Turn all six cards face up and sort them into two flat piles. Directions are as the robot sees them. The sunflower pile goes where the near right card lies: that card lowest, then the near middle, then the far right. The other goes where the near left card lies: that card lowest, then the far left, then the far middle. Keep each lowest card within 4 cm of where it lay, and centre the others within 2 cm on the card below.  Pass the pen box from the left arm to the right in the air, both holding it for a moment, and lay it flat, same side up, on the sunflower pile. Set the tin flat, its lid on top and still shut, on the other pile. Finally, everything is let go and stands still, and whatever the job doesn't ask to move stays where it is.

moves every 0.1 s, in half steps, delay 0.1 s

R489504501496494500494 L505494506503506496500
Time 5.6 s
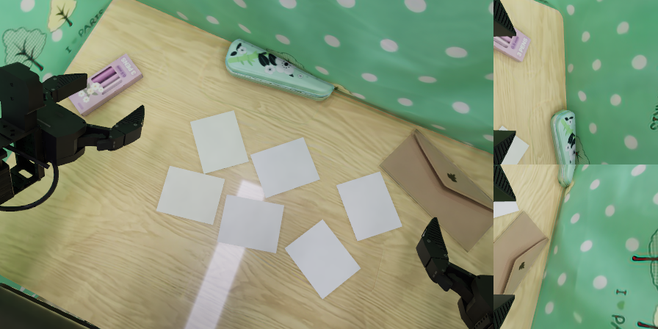C575 R586657275510558581599500487108e532643161 L451662327541559569587498450108e383645216

R479510503492488497494 L512486512503510492500
R461518506487478495495 L524482508506516488500
R444528504480472496500 L537474507508522485500e448476521
R436532502480472494500 L537482493507522486500e447472514
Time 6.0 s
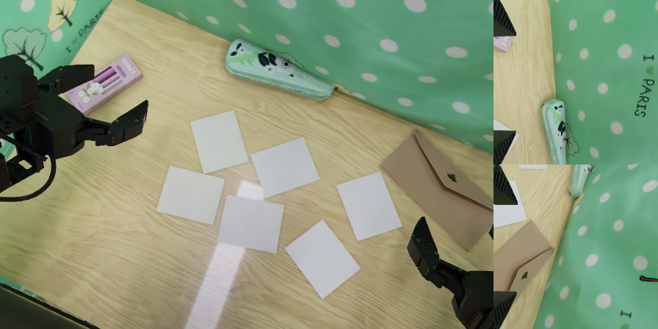C575 R581659275503564577600498498102e538641159 L456657328552553567581494442108e380644218

R432532501484474494500e552474484 L530488488506520488500
R442530499488480497500 L526494485505516491500
R445532495486482498500 L526494485505516491500
R437534494485480496500 L533492480504518489500
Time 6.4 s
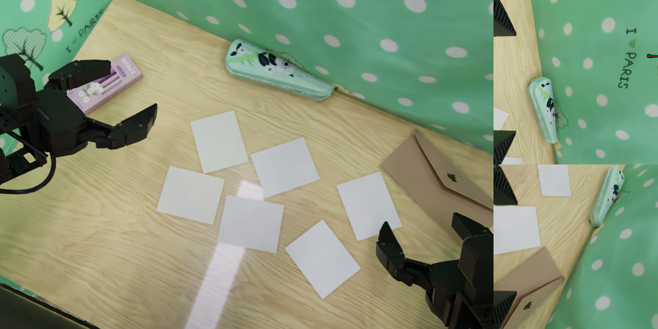C575 R569666276493572569599495515102e548636157 L463653326566545561571490430108e372640220

R437532494487480495500 L530494484505516491500
R438534490485478496500 L533492480504516489500
R436536486485476496500 L535492476505520487500
R453526489489480496500 L526496481505516491500
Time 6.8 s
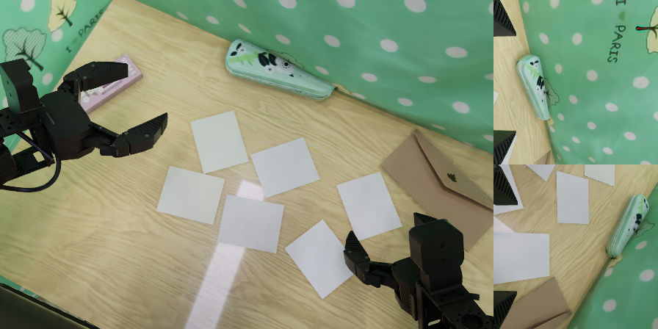C575 R556673274486579559595495529102e556633158 L470650322577536553560488421108e370638220

R455526484485478496500 L528498480505516491500
R452532479480474496500 L538488473507522486500
R456528477480470496500 L536490474507526483500
R466526476480470494500 L534492477507526483500
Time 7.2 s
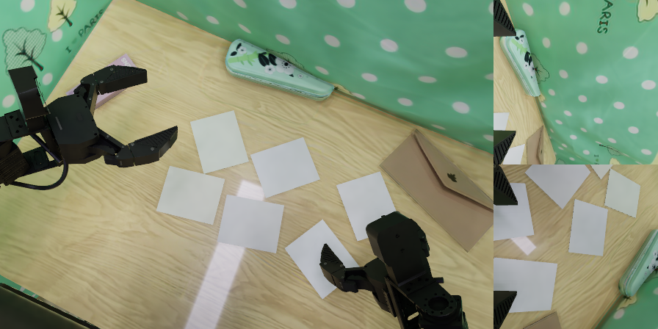C575 R546679270479586547589497546102e566630162 L477648317587526542547486413108e369638222

R476522478483474493500 L529496482507524483500
R480518481487478495500 L525496483507524483500
R482516482492488497500e529478515 L520498486508524485500
R489512485e513486498 L517498490508524485500
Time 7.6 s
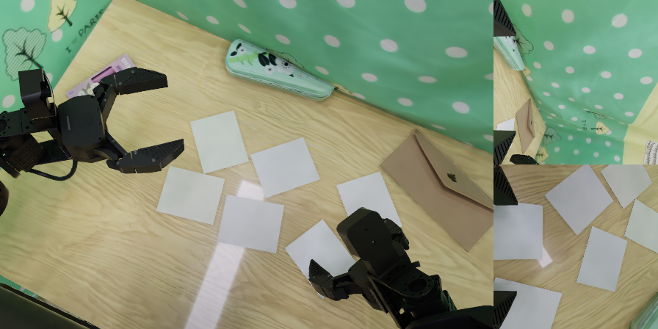C575 R541683265475591533580500560102e575625169 L483646312596512526527487405108e371640227

R493508486 L515498490507524483500
R491508486 L513498494507524483500
R494508487 L511498495507524483500
R493506490 L510498497509524482500
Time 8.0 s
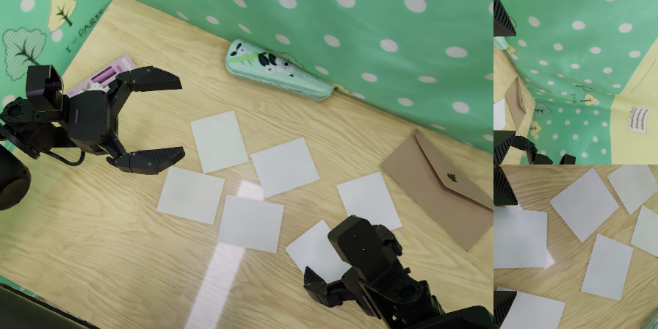C575 R539685263475591532579500561102e576623168 L486645309600499508507491401108e375644235

R493506490 L510498497507524483500
R493506490 L512498497507524483500
R495506489 L512498497508520485500
R495506489 L512498497505516487500
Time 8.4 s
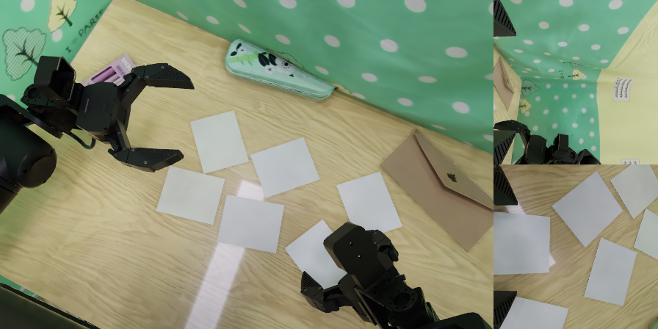C575 R538686261475592532579500561102e576623165 L488644307599487489488498401108e382648243

R497504493 L507498501501510493500
Re506492499 L504498503
Re507494501
R505498502
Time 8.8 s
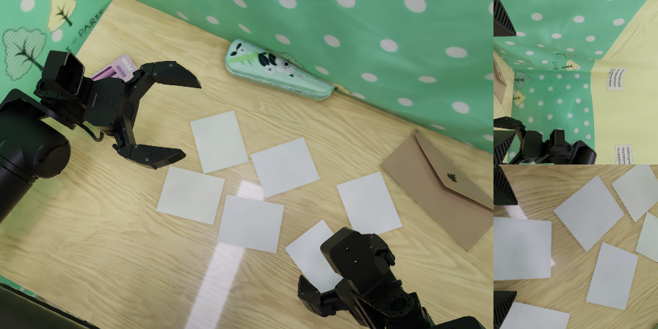C575 R537687260475591532579500561102e576622164 L489644307597483483483500402108e386649247

hold
hold
hold
hold
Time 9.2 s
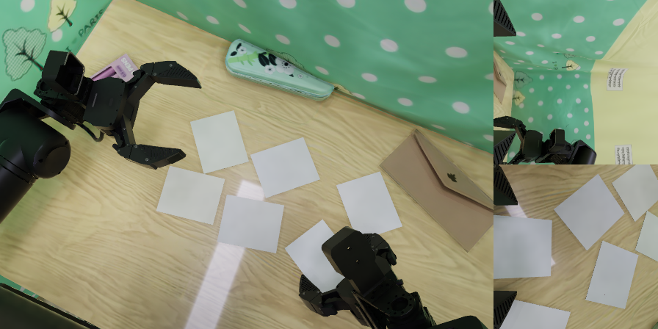C575 R538687260475591532579500561102e576622165 L489644307597483483483500402108e386649247

R495518507
R489534514498502501500
R485536511
R488530512
R490520507
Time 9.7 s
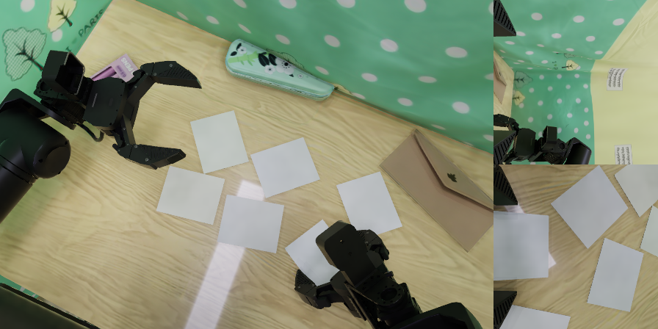C575 R537692262476592532580501560102e575624167 L489644307597483483482500402108e386649247

R493514503
R495506503501500502489
R496500502501500502489
R497496499500500500481
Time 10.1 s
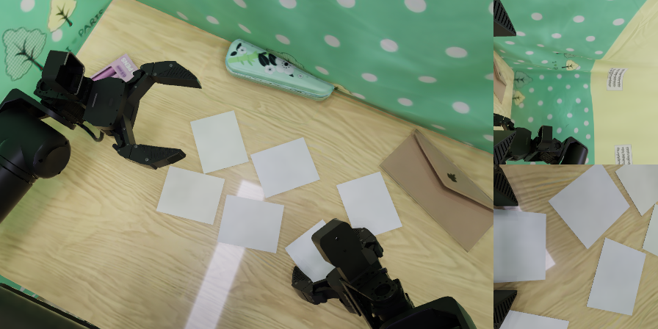C575 R536695263475591532580501560098e575625168 L489644307597483483482500402108e386649247

R496496497500500500485
R496498495498500501488e508492503 L507496497
R498500496498500501492e511492504 L514490491501502497500
R495490498503498505492 L523484487499504494500
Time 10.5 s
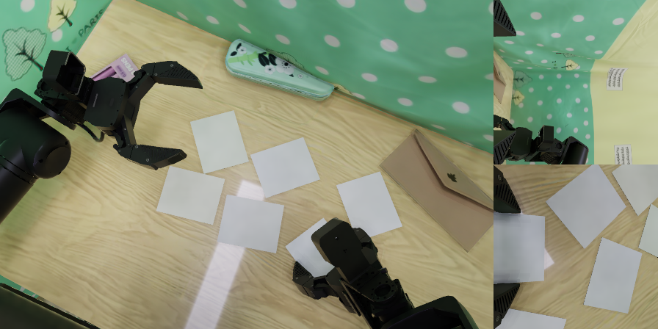C575 R535694263475591532580500560088e575624167 L489643306597482482482500402108e386649247

R490482503510498511492 L526482485498504492500
R483464506515496517490 L528480484498506492500
R477452509517494523490 L528480484498506492500
R481442516517494523490 L527482487497504495500
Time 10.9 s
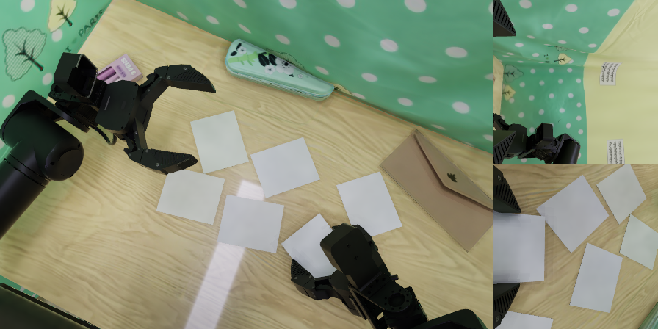C575 R532687265465585539578503563088e575621162 L495639303595477479479500402108e389651247

R484440519515494522490 L524486486497504495500
R491452518512496516490 L518486491499504494500
R492452521514498515490 L518488491499504494500
R487442524516496519490 L520490491497504495500
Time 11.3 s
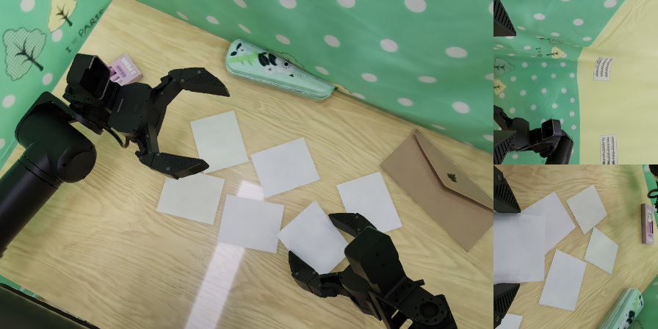C575 R529676269451574546574507567088e573618156 L499637301593474476475499403108e393652248

R492446524514496515490e496500495 L520490491
R495446527514498515490e498504501 L520490491498504496500
R491440528515496517490 L522488490499504494500
R495444527514496515490 L520490491499504494500e506500513
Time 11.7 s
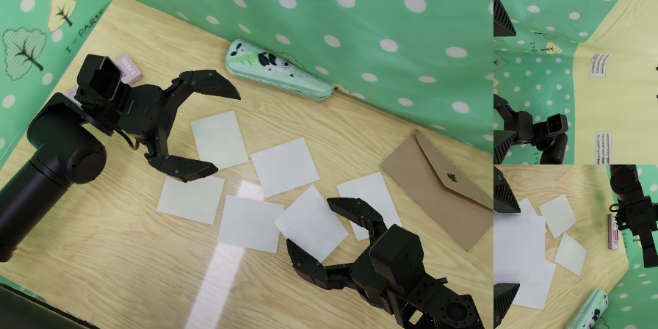C575 R526664274441562551571509570088e571619155 L503634298592470474472499404108e395652249

R496442529514496515490 L520492491498502496500e502498514
R497436530516496519490 L522494490498504496500
R498442528515496517490 L519492489499504494500
R500442527515496517490 L522490490499504494500
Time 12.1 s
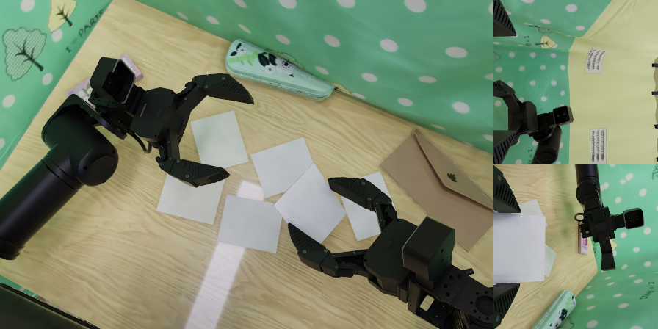C575 R524652280432549555567510574088e570622157 L507632296590467472470499405108e397653250

R496434529518494520490 L525492488497504495500e511500515
R500450522514496515490 L520494491e503498516
R497452517515496517490 L522496490498504496500
R495442518520494524490 L528492489499504494500
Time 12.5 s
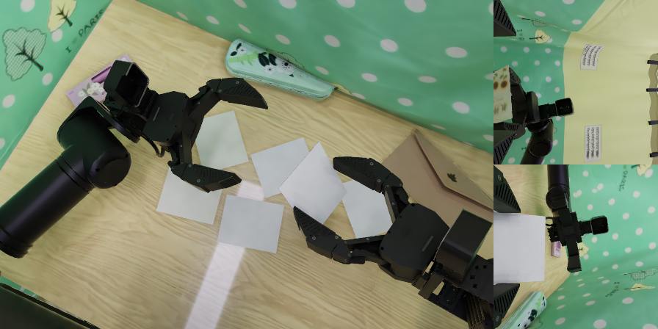C575 R524640284425534557563510577088e569626160 L511631294588463470467499406108e400653252

R497446517522494527490 L531490485498506492500
R498454514522494527490 L531494485499506494500e519500517
R496462511519494526490 L529494486497506495500e517498521
R497466508519492526490 L526496485497506495500
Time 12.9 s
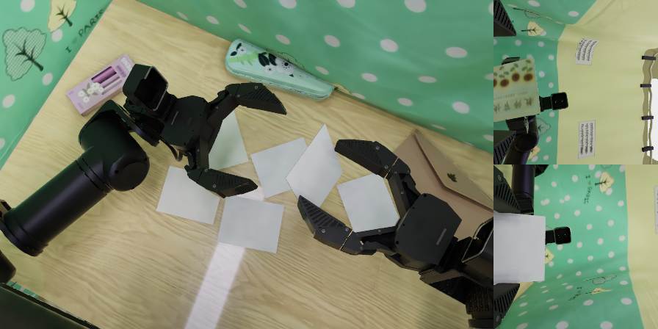C575 R523629287418510556557509582088e563632163 L517629291585458467463499407108e405653254

R498470505522492527490e456542528 L523498489497504493500
R499474507522494527490e451542532 L523498491498506492500
R498478505522494527490 L517498494498506492500e517494525
R497480504522494527490 L516496497497504493500e509494529
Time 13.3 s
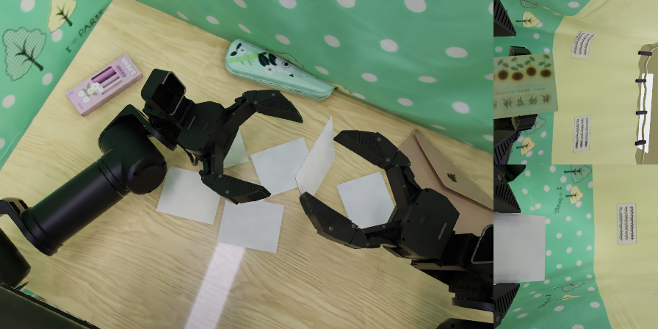C575 R523623288415486551550506586088e556640169 L521628288581453464459500409108e411654256

R498486505520494528490 L516500492498506496500
R497486504520492528490 L514494493498504496500
R497486504517494523490 L512496497
R497486504516494519490 L512504497e501494517
